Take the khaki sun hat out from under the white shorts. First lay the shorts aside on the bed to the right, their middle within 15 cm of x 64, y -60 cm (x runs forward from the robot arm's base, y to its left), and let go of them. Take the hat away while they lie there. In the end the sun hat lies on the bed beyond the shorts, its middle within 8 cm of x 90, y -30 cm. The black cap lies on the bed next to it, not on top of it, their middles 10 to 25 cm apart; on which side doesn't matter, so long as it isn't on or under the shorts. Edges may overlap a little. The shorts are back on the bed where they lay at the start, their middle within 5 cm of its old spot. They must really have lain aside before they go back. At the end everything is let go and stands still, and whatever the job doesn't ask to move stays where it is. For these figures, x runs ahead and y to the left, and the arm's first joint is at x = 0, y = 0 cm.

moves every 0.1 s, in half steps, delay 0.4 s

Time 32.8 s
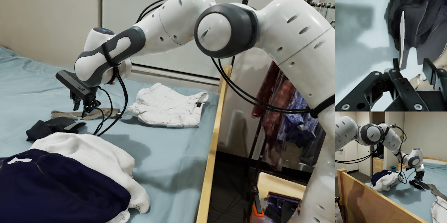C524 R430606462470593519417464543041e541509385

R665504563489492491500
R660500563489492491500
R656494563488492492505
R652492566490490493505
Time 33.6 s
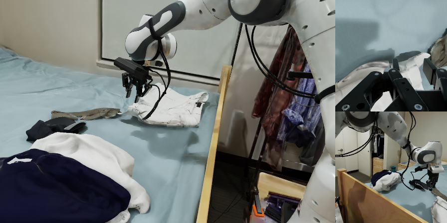C524 R479599488482598513413478544043e560493392

R639492580492490494500
R635492585492490494500
R633498590492490494500
R632502597492490494500
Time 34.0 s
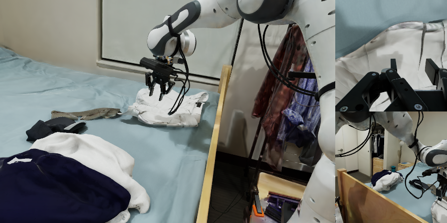C524 R504599500488599509411485544047e567492397

R632508601492490494500
R632510606492490494500
R625510602494490495505
R615510600494490493505
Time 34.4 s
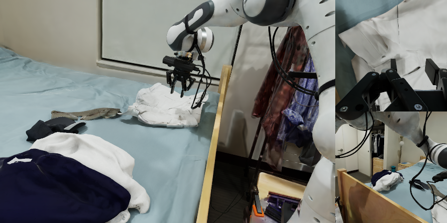C524 R528597512494600505410492543047e574494402

R588508583495492496505
R562508567497492497500
R529508548499492497500
R508506532500492500500
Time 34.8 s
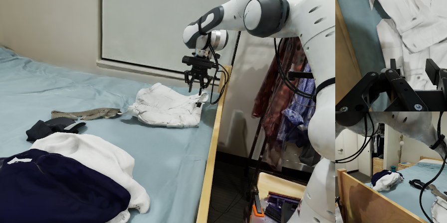C524 R550597524498600501409498542050e579501410

R495504520500492500500
R496502514500492500500
R497502512500492500500
R498502510500492500500
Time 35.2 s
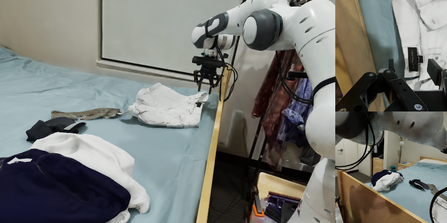C524 R561597532500600500409500542053e583508416

R499504508500494500500
R499504506
R500502504
R501500503
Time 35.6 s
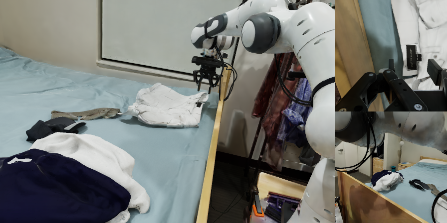C524 R560597533501600500409501540053e582511417

hold
hold
hold
hold
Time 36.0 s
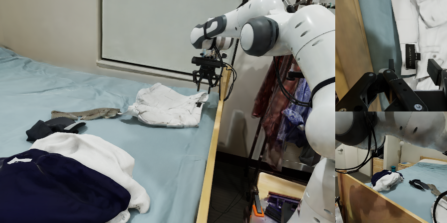C524 R560598534501600500408501539053e582512417

hold
hold
hold
hold
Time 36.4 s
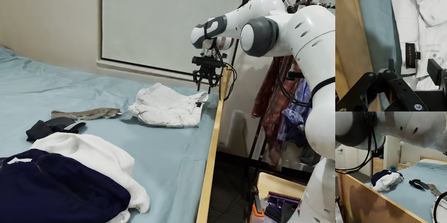C524 R560598535501600500408500539053e583513418

R503532493500496500500
R505562489500490500500
R508604488500488500500
R506636492502488501500
R506630496502492501500
R502610501504494502500
R500580504
R499556508
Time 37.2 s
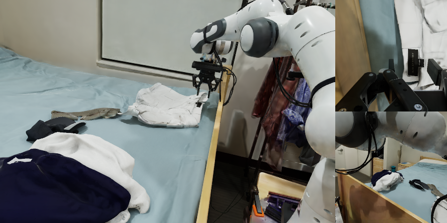C524 R561608533501600498406501534053e582515418

R499532508505500502460
R499516508505500502460
R499506508505500502460
R499504506504500502460
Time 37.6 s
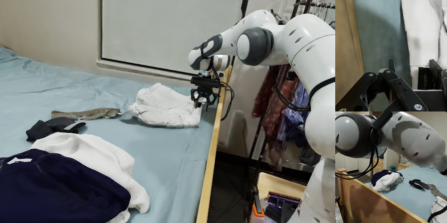C524 R561622532501600498405502532053e582520420

R499506506504500502468
R499506506504500502477
R500506504504500502486
R501506503502500501491
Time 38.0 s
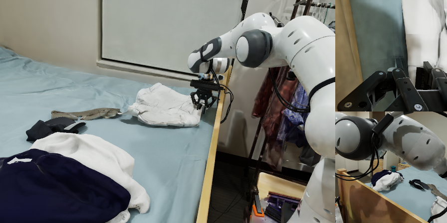C524 R561625532501600498405501532028e582521421

R501504503502500501491
R499500502502500501491
hold
hold
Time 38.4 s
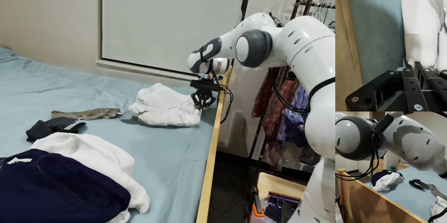C524 R561625532501600499405501532009e582521421

hold
hold
hold
hold
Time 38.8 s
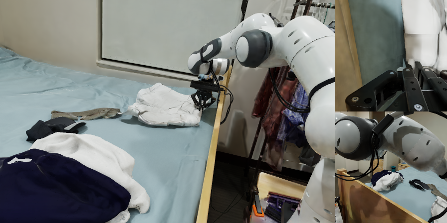C524 R561626533501600500405501532009e582521421

hold
hold
hold
hold
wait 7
